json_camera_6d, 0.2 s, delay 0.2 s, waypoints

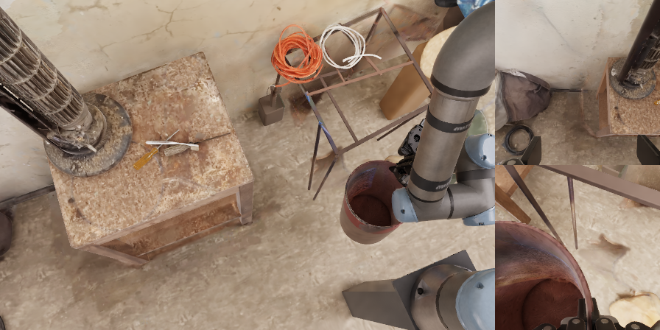R 399 9 1284, -34 13 93, 57 -76 31, 7. L -479 115 527, -19 -19 96, 93 -36 11, 88. Camera 1050, 0 -26 -97
{"right": {"position": [0.399, 0.009, 1.284], "rotation": [-0.746, -0.640, -0.185, 0.572, -0.758, 0.313], "gripper": 0.007}, "left": {"position": [-0.479, 0.115, 0.527], "rotation": [-0.327, -0.914, -0.239, 0.926, -0.361, 0.111], "gripper": 0.088}}

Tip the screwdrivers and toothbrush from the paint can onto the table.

{"right": {"position": [0.409, 0.043, 1.451], "rotation": [-0.699, -0.663, -0.268, 0.603, -0.748, 0.279], "gripper": 0.000}, "left": {"position": [-0.479, 0.115, 0.527], "rotation": [-0.327, -0.914, -0.239, 0.926, -0.361, 0.111], "gripper": 0.088}}
